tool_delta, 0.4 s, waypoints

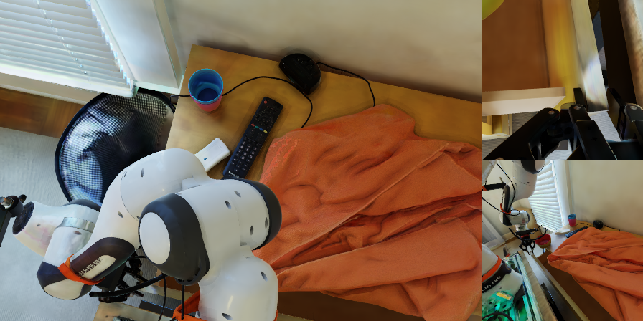R -230 1392 28, 54 77 -35, -32 -20 -92, 28. Camera 1338, 0 97 23, 100 0 0

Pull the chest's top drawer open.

R506517500498496501501
